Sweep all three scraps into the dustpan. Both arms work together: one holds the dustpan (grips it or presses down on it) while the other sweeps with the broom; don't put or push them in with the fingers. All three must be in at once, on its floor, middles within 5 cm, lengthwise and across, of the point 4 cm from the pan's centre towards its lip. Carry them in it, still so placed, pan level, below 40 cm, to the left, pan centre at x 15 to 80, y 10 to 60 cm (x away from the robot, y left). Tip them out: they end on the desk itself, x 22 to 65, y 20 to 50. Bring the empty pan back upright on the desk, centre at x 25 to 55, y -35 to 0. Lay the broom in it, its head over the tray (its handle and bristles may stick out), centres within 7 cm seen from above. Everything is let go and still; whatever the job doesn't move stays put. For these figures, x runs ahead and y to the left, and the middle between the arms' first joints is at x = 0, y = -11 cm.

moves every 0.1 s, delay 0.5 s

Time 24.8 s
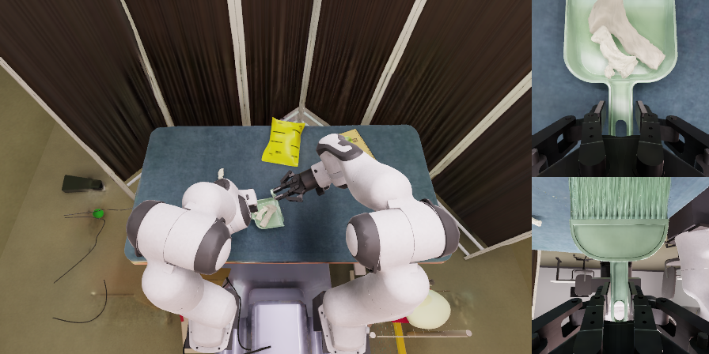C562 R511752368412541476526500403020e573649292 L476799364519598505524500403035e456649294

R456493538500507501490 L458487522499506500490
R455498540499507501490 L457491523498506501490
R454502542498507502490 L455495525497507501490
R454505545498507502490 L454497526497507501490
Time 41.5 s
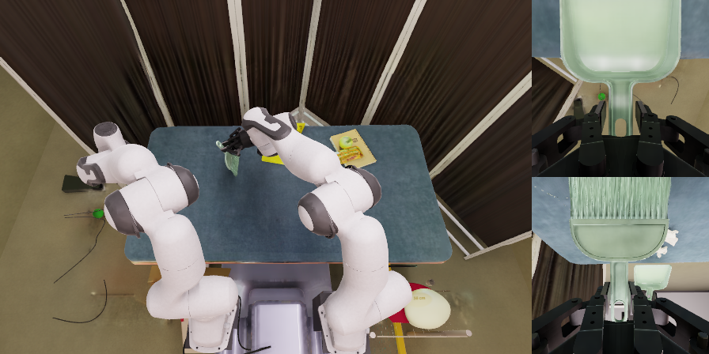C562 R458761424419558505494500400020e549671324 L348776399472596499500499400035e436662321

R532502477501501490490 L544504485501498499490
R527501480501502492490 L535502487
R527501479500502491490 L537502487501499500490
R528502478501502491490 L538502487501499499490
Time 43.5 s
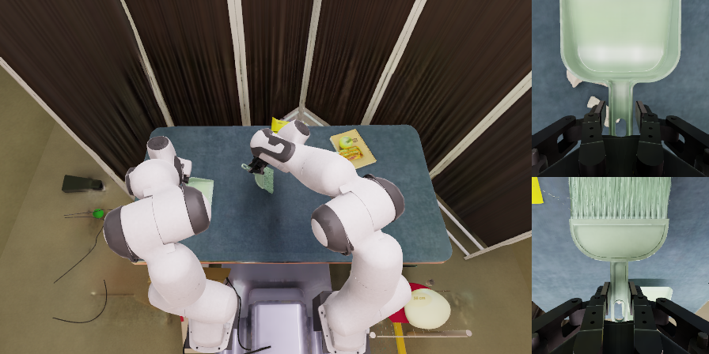C562 R487772405445583500498499400020e555659310 L407786387491600497500497400035e446651303

R529500478502501491490 L547505490503497497490
R524498480502502493490 L540503492503497497490
R525498480502502493490 L541504492503497497490
R526499479502502493490 L543504492503497496490
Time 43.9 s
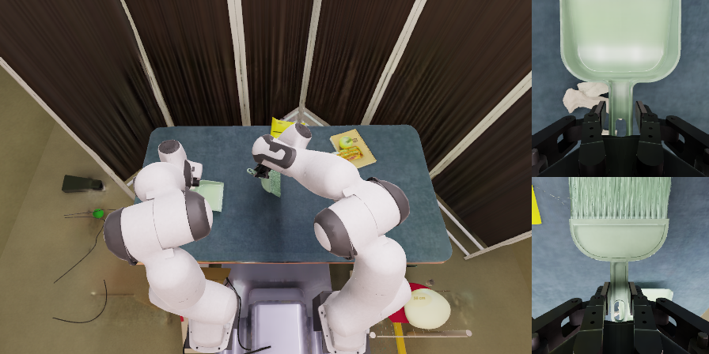C562 R493775400452588499499499400020e556657307 L419789385493600497499497400035e447651301

R529500477502501492490 L548505491503497496490
R524498480502502494490 L539503492503498497490
R524498480502502493490 L540503491503498497490
R525498479502502493490 L542504491503497496490
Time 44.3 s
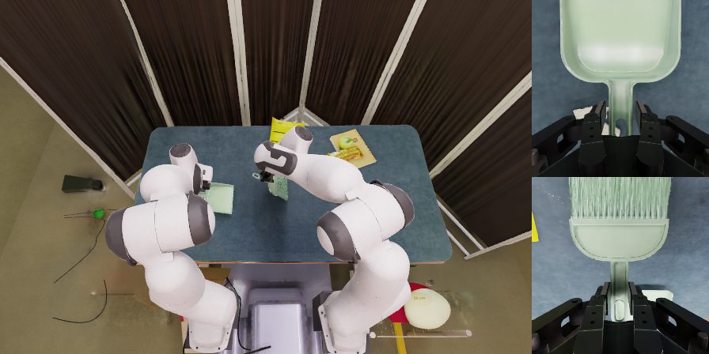C562 R499777396459591499499499400020e558655304 L431791383496600497499497400035e449650300

R528499478502501492490 L547505490503497495490
R523498480502501494490 L538503492502497496490
R524498480502501494490 L539503491502497497490
R524498479502502494490 L541504492502497497490
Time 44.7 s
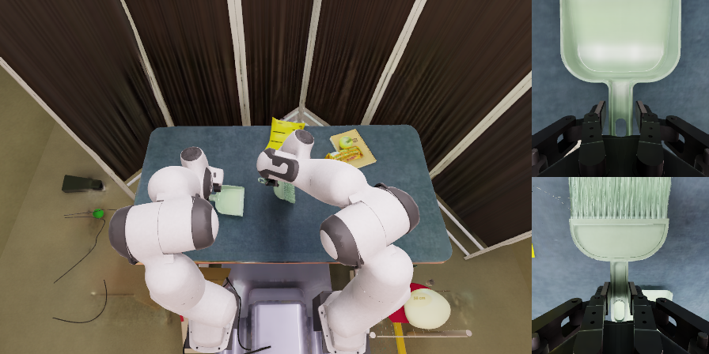C562 R505779392466594499500499400020e559654301 L442794380500600497498497400035e451650299

R527500478502502493490 L546506491503497496490
R522498480502502495490 L537505492503497497490
R522498480502501494490 L538507492502497498490
R523498479502501494490 L537508492502497498490
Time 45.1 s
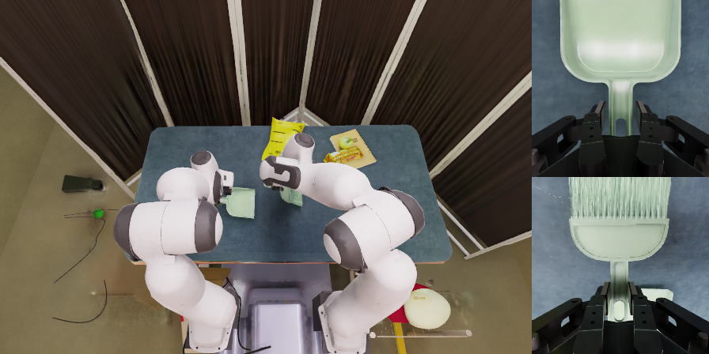C562 R512781388474597498501499400020e560652299 L454795378504600497499497400035e453650299

R524499479502501494490 L539508493502497498490
R521498481502501495490 L535509494502497498490
R520498481502501495490 L529511495501497499490
R519497482502501496490 L523513496
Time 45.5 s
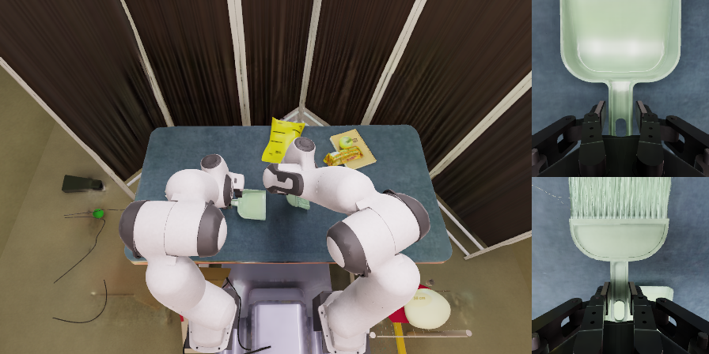C562 R518783384481598498501498400020e562651297 L466797376508600498499498400035e455650299

R517497483502502496490 L518514498
R515496484502502497490 L515514499501498501490
R513496485503502498490 L513513500501497501490
R510495488 L510511501502498501490
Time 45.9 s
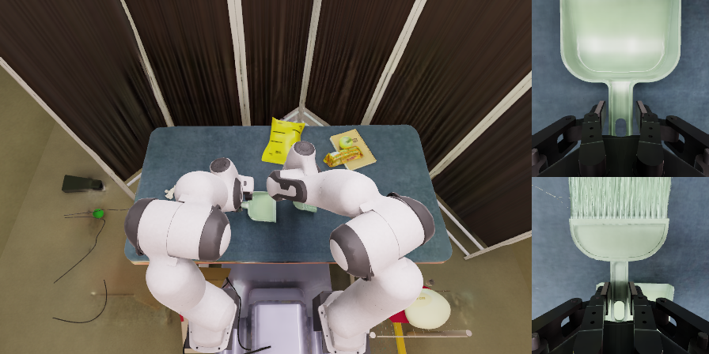C562 R523785380489599498502498400020e563651295 L477798373512599498499499400035e458650299

R510495488502501499490 L506511503502498502490
R510495488 L503512503502498502490
R511495488502501499490 L501512503501498502490
R511495488502501499490 L501513503
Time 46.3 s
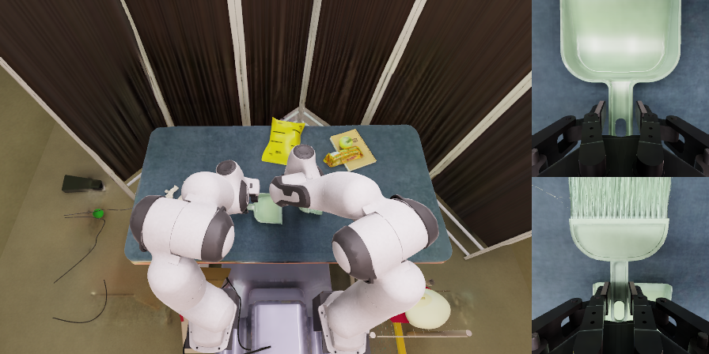C562 R527786378493600498502498400020e564650294 L481799372513599498500498400035e459651300

R509495489 L501511503
R506494490 L501510504
R504493492 L501508505
R503493493502502501490 L501507505
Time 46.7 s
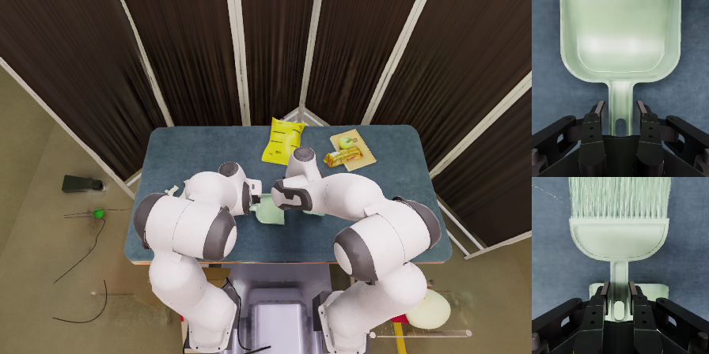C562 R529786377495600498502498400020e565650293 L482800372513599499501499400035e460651300

R503493494502502501490 L502507505
R503493493502502501490 L502507505
R503493494 L502507504
R502495494 L502506503
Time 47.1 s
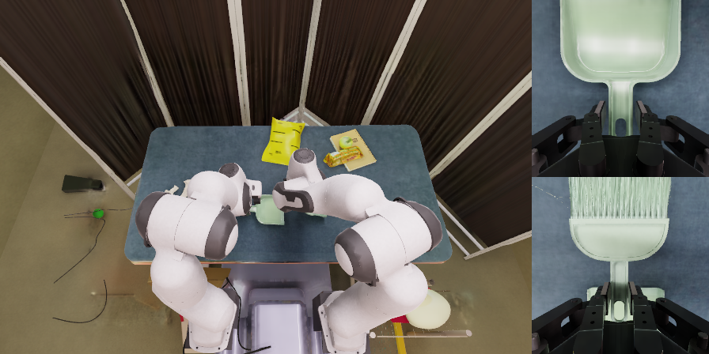C562 R530787375497600498502498400020e565649292 L482802371513599498501498400035e461652301

R500497496 L501503503
L501501503
L500499502
R500502503
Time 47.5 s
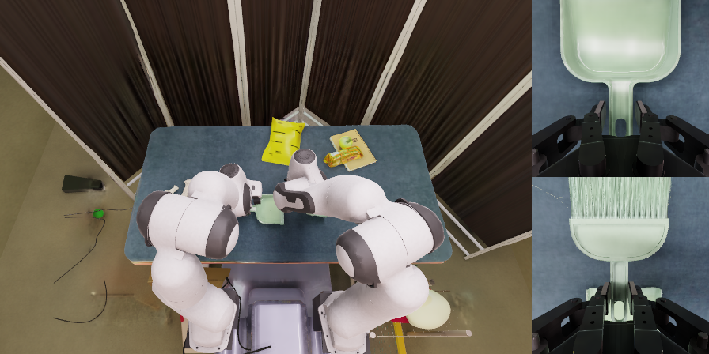C562 R531785374496600499501499400020e566649290 L482803372512599500501499400035e462652302

R500502503
R500502503 L500498499
R500502503 L500498499
R500502503 L500498499
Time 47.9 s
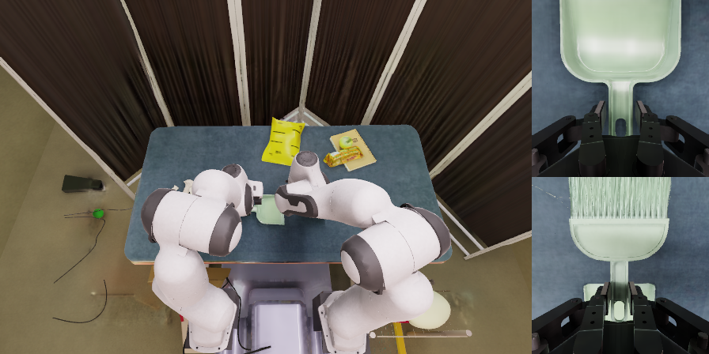C562 R531784373496600500501500400020e567648288 L483804373511599500501500400035e463653304

R500502503 L499498499
R500502503 L500498499
R500502503 L499498499
R500502503 L499498499500500500527
R500502503 L500498499500500500527
R500502503 L500498499500500500527
R500502502 L500498499500500500519
R500502501 L500498499500501500507
L500498499
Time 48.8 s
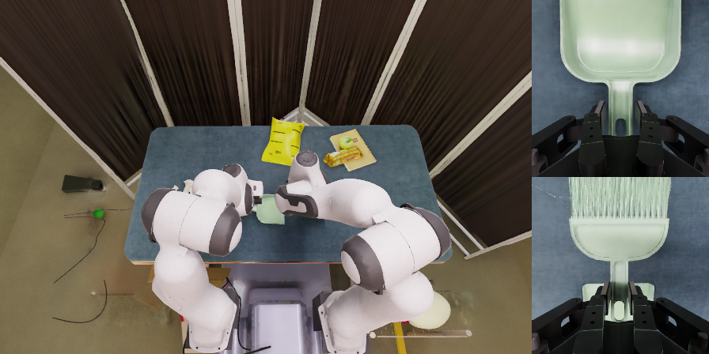C562 R531784373496600500501500400020e567648289 L483804373511599500501500400035e463653304

L499498499
L500498499
L500498499
L499499499
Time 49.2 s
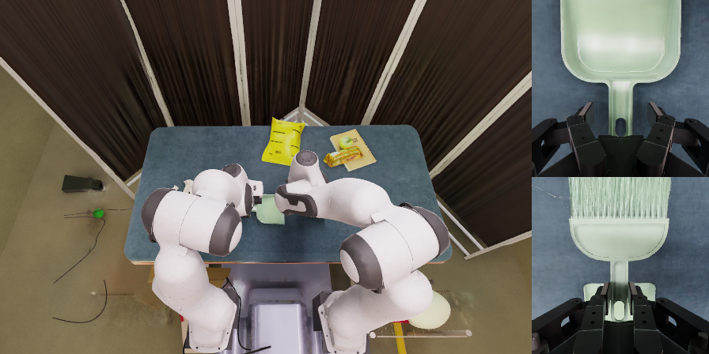C562 R531785374496600500501500400020e567648289 L483804373511599500502500400062e463653304

L499499499
L499499498
L497485498
L495470498
L495469498
R492500499 L486466497501498495500
R484501499 L477468495501498492500
R475501499 L467469493500499490500
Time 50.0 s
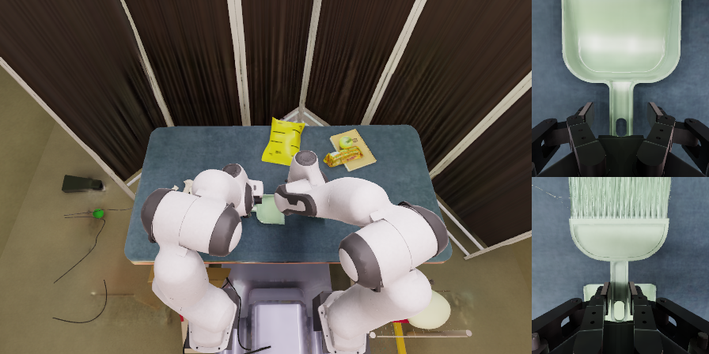C562 R531785374496600499501499400020e566649290 L482802373511599499500499400062e461652301

R476502499 L472477493500500491500
R469504498 L469479495501499489500
R462507498 L468480495502499487500
R455508498 L464480496502500485500
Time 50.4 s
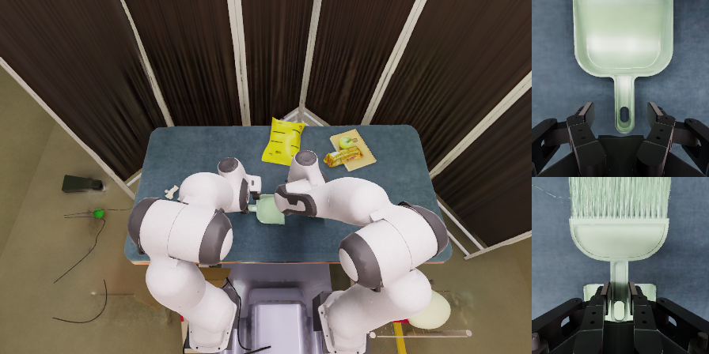C562 R530785374496600500501500400020e566649290 L480794374513599500501500400062e456649296

R461508499 L470484497501500487500
R460508499 L468482498502499487500
R459508499 L468480500502499486500
R455507499 L464478502502499485500
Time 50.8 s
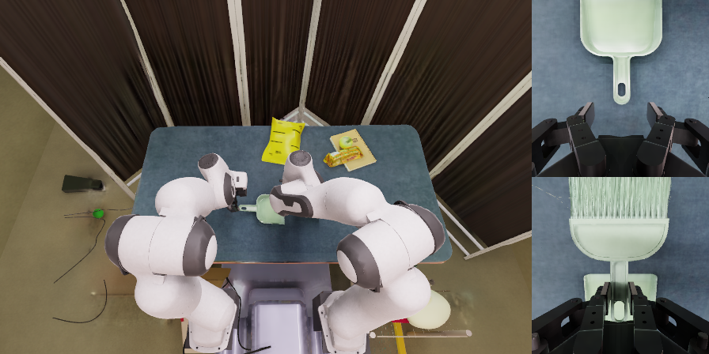C562 R524784374496600500501500400020e564649291 L470787373522598499501499400062e449647288

R462506499 L471481504503499487500
R459507498 L473482507503499488500
R456507498 L477484507503499489500
R454507498 L479485507503499490500
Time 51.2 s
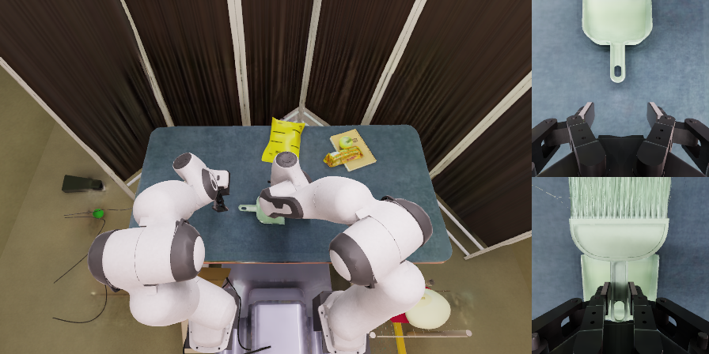C562 R511786374496600500501500400020e560651294 L458781371535594498501497400062e443647283

R455511498 L485489508503499493500
R461515498 L491493509503499495500
R469517498 L497496509503499497500
R477515499 L500498509502499498500
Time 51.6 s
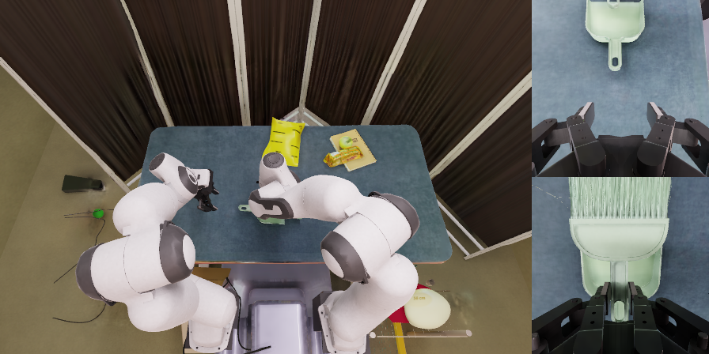C562 R500787374495600501501501400020e555653297 L449776370545589498500497400062e440647280

R483515499 L500499508502499498500
R487514499 L500499509502499498500
R489513499 L499500507
R490512499 L498501505
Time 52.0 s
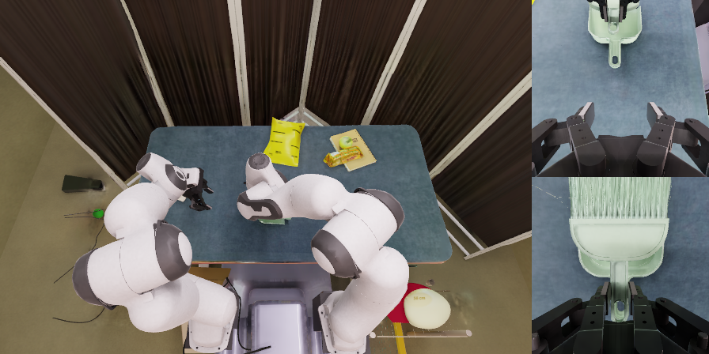C562 R490790374495600500501500400020e551655300 L446774370548587498500498400062e439647280

R490511499 L497503503
R490512498 L498504502
R491512498 L498504501
R491510498 L499504501
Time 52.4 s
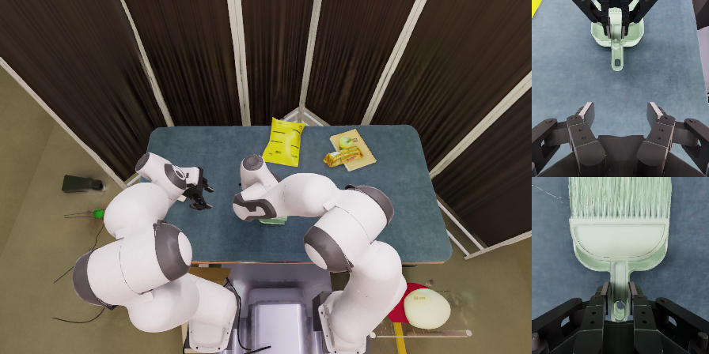C562 R488793374496600499501499400020e548658303 L446773372550586501501500400062e439647280

R492507498 L499504501
R492504498 L499503500
R492503498
R492502498
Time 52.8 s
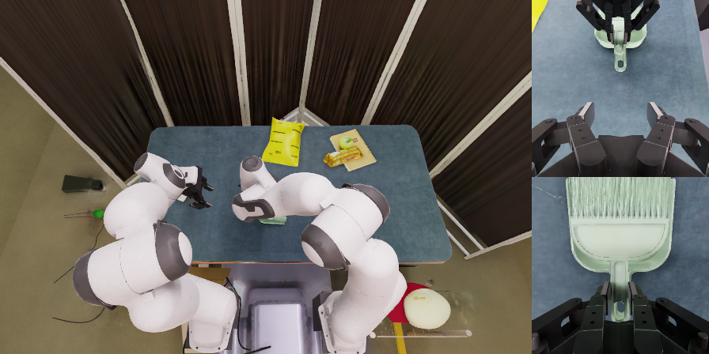C562 R487795374496600499501499400020e547659304 L446773372551586501502500400062e439647280

R492502498
R493502498 L500498500
R495502499
R498502500
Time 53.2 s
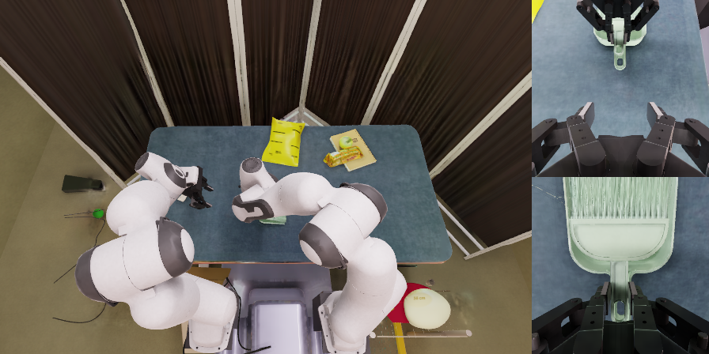C562 R487797374496600499501499400020e546659305 L446775372550587500501499400062e440647281

hold
hold
R502499501
R502499501
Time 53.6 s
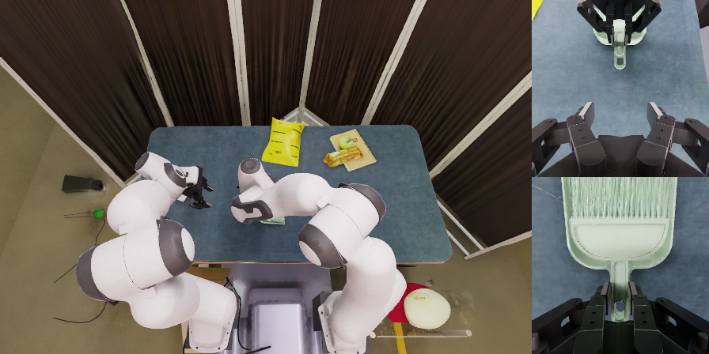C562 R485797373496600499501499400020e545659305 L446774372550587500501499400062e440647282

R502499501
R502499501
R502499501
R502499501
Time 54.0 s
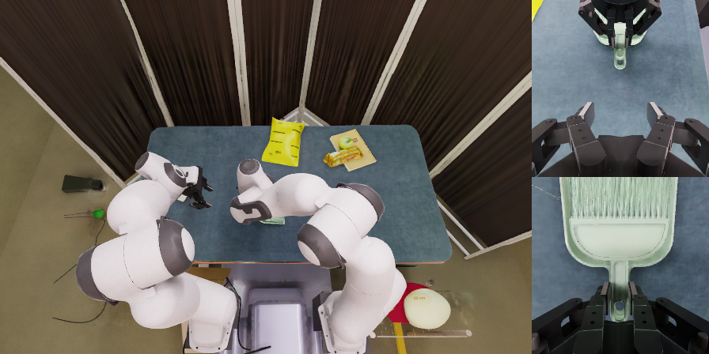C562 R485797373496600499501499400020e545660305 L446774372550587500501499400062e440647282

R502499501
R502499501500499501527
R502499500500499501527
R501499500500499501527
R500499498500499500518
R500499498500499500506
R500499497
R500499497
R500499497
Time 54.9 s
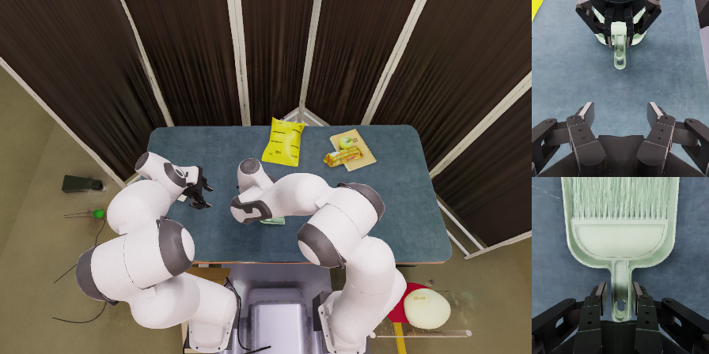C562 R485797374496600500500500400041e545660305 L446774372550587500501499400062e440647282

R500499497
R500499497
R500499497
R500499498
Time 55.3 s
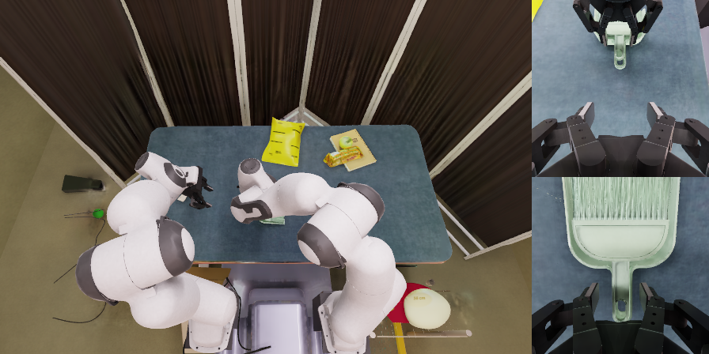C562 R485797374496600500500500400047e545660305 L446774372550587500501499400062e440647282

R501486498
R501473499
R507454499
R513440498
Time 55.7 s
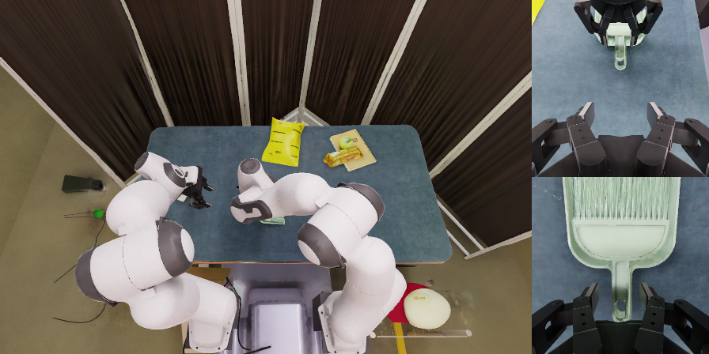C562 R485797374496600500501500400047e546659304 L446774372550587500501500400062e440647281

R523429498
R532425499
R534434499
R533445498
R524467497
R515485497
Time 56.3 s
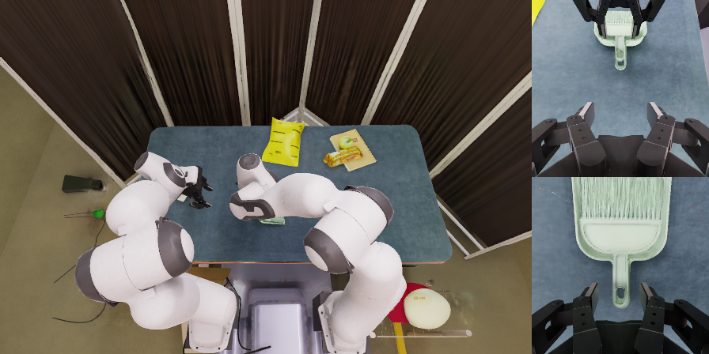C562 R486781374495600500501500400047e552654297 L446774372550586500501500400062e440647281

R509498498
R506503499
R505503500
R504501502
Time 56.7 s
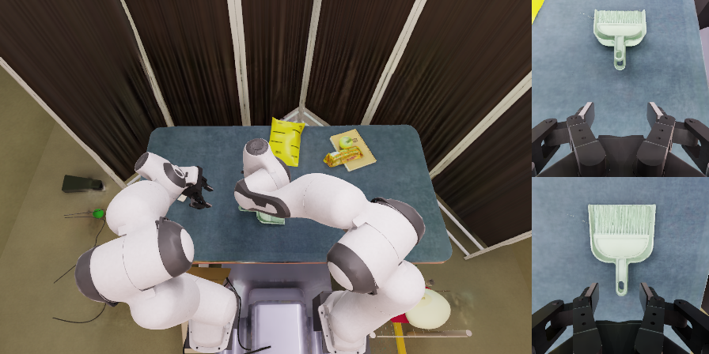C562 R494765374495600501501501400047e560649289 L446774372550586500501499400062e440647281

R503500502
R502500502
R501500502
hold
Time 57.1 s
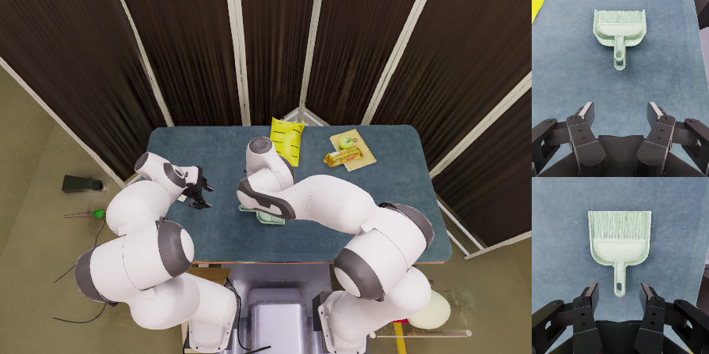C562 R495765373495600500501500400047e562649287 L446774372550586500501499400062e440647281

hold
R499499502
R499499502
R499499502
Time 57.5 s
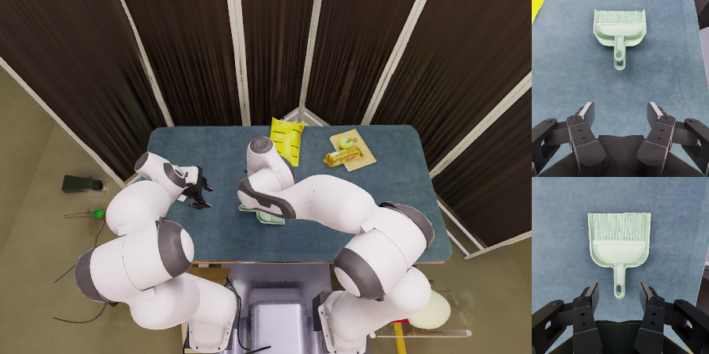C562 R496765373496600500501500400047e562649287 L446774372550586500501499400062e440647281

hold
hold
hold
hold
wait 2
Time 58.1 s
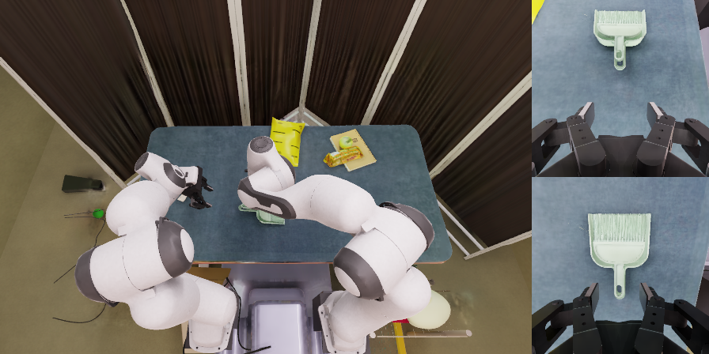C562 R495764373496600500501500400047e562649287 L446774372550586500501500400062e440647281

hold
hold
hold
hold
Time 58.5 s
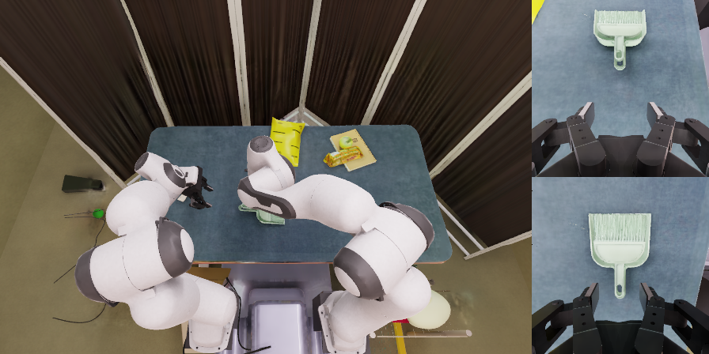C562 R495764374496600500501500400047e562649287 L446774372550586500501499400062e440647281

hold
hold
hold
hold
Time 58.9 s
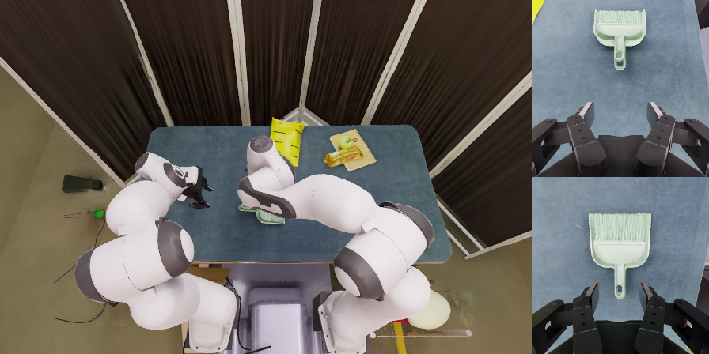C562 R496764374496600500501500400047e562649287 L446774372550587500501500400062e440647281

hold
hold
hold
hold
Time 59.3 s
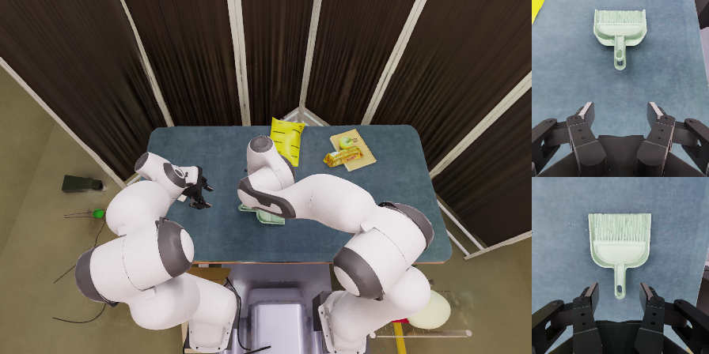C562 R495765374496600500501500400047e561649288 L446774372550587500501500400062e440647281

done
